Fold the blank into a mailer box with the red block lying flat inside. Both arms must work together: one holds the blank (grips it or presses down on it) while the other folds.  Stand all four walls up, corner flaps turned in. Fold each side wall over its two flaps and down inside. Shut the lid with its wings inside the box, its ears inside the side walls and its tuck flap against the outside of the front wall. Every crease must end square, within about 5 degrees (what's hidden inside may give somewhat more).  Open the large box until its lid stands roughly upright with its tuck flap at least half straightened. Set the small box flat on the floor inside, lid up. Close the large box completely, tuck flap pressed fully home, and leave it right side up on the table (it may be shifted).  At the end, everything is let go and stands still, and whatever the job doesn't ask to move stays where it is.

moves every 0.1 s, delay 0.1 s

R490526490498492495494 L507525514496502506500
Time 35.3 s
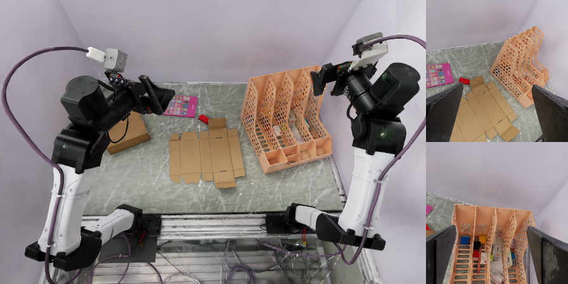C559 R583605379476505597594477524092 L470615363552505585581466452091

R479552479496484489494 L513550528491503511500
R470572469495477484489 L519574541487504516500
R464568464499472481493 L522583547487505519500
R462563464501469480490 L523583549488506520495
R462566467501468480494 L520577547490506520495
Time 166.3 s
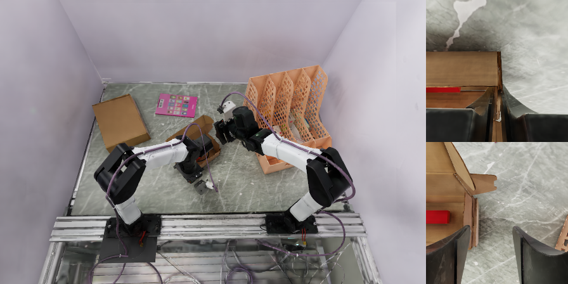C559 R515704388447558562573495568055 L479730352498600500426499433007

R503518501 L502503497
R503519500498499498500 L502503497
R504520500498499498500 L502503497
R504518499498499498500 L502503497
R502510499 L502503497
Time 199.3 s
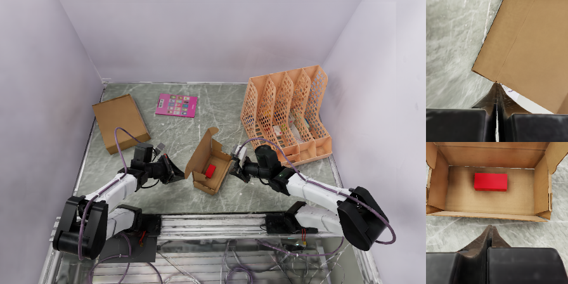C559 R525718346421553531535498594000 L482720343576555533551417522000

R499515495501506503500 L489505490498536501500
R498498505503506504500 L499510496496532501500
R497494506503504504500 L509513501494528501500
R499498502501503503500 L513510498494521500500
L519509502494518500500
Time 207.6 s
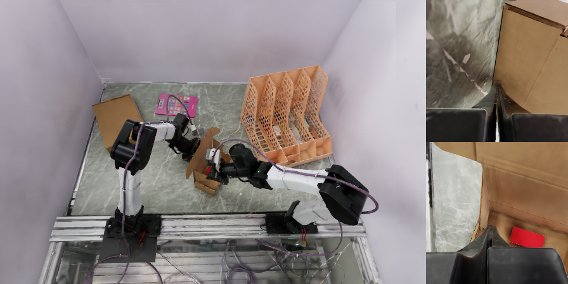C559 R501712338414550508508499600000 L500733359576562481561422486000

R499503492
R500503495
R502503497
R503503498
R503503498
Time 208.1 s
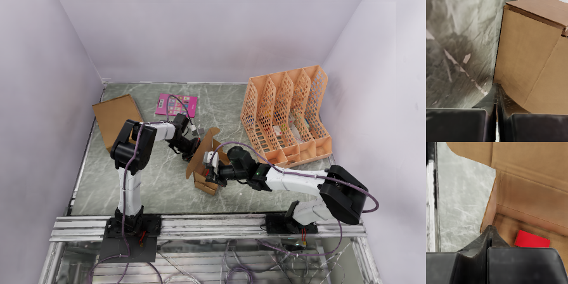C559 R500712336414550507507498600000 L499733359576562481561422486000

R503503498
R503503498
R503503498
R503503498
R503503498
R503503498
R503503498
R503503498
R503503498
R502503498
R502502498
hold
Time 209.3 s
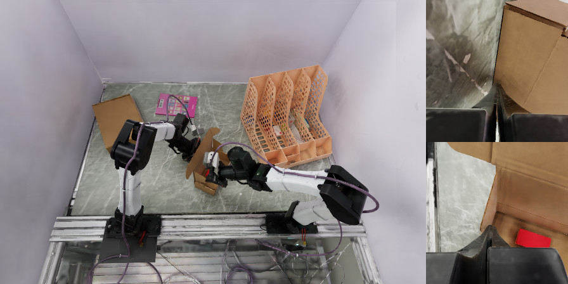C559 R500713335414550507507498600000 L499733359576562481561422486000

hold
hold
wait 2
R510500505499501500500 L494486502499500498500
R520500509499502500500 L488472505499499497500
R520500509 L488471505499499497500
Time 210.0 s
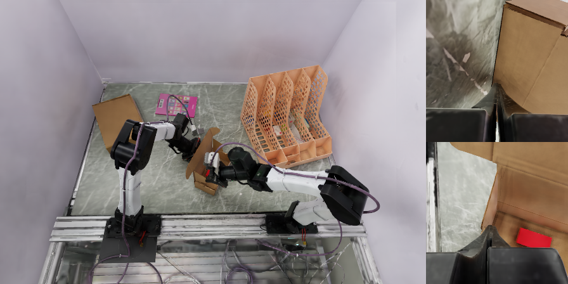C559 R501713335414550507508499600000 L499732359575563480561422487000

R525501509500505499500 L490460504500497494500
R527503505501507499500 L493450501501496491500
R534506504500510498500 L497439500501495489500
R529504506500510499500 L499446501501495489500
R532507511500514498500 L504452498500496491500
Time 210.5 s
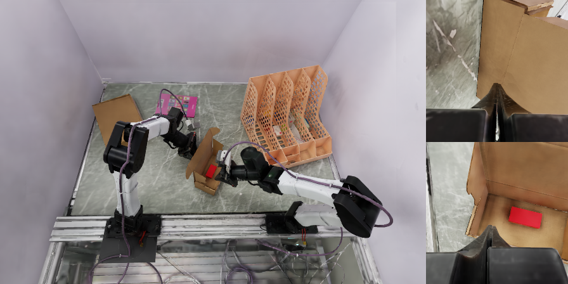C559 R510713337414549513515499599000 L496723360577561482560421490000

R537512512500517498500 L509459495499497493500
R534514511499516497500 L509466494499498494500
R525522512499515498500 L507471496500499494500
R513527513499512498500 L506477497501500494500
R510533513499512498500 L504483498501500495500
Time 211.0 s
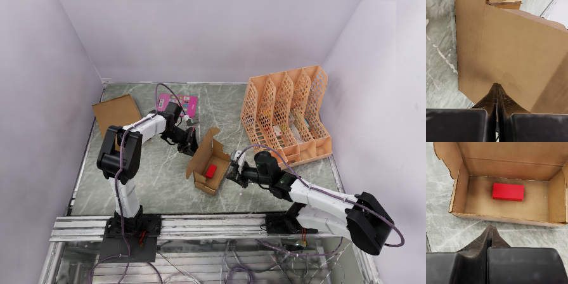C559 R522716340418549528532499595000 L497713360581557485557418494000

R506523515501510500500 L504484498501500495500
R500512517503509502500 L503484498501501495500
R495504519505507504500 L503485498502501495500
R493503517505506503500 L503486498502501496500
R495505515504506502500 L502489499502500497500
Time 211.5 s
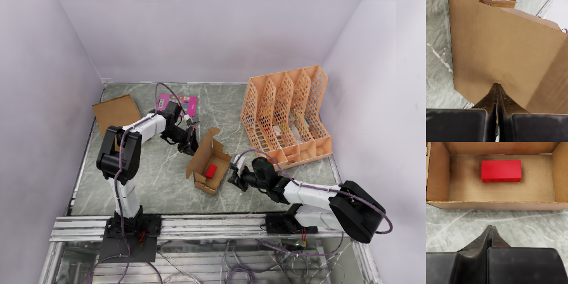C559 R524727342422553533539501592000 L498711360582556485555417494000

R496501513504505503500 L501494499
R494500511504503503500
R492500510503502502500 L500503500
R491501510503502501500 L500504500
R491501509503502501500 L500504500
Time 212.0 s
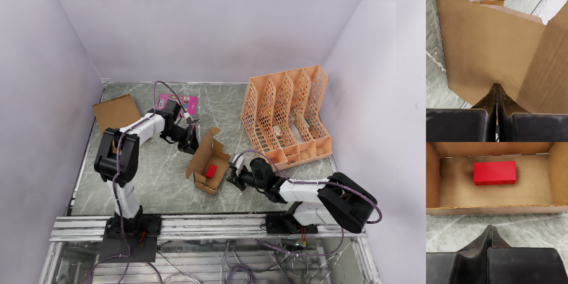C559 R523730344423552536542500591000 L498707360583554486553416493000

R491497510503502502500 L500504500
R492494510504502503500 L500504500
R494493510503501503500 L500504500
R494493509503501502500 L500504500
R495495508503501501500 L499504500
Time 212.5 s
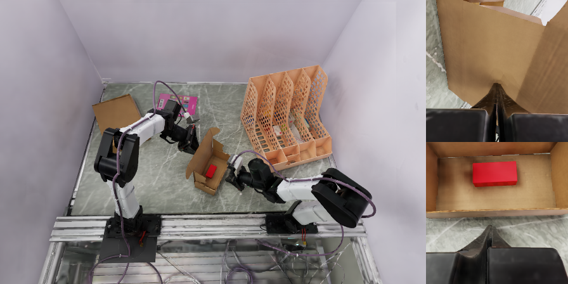C559 R522731344423552536542500591000 L499707360583554486553416493000

R496495508503502501500 L499504499
R496495508502501501500 L499504499
R495494506 L499503499
R495494505 L499502500
R497496504 L499502500
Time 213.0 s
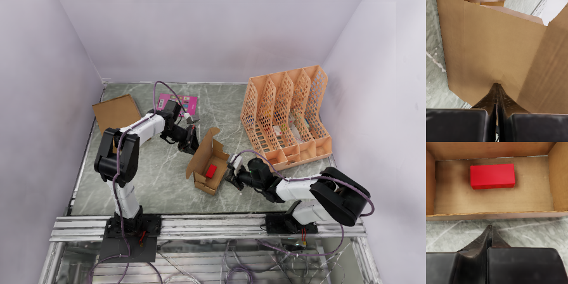C559 R522731345423552537543499590000 L499708360583554486553416493000

R499498502 L499502500
L499502500
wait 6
R501501499
R501501499
R501502499
hold
hold
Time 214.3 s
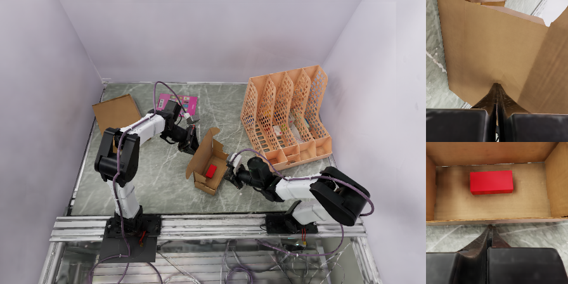C559 R521729346422550538543499590000 L499708360583554486553416493000

hold
L506500497
L512500494
L512500494
L514499495
L514496498503500499500
L514496499504500498500
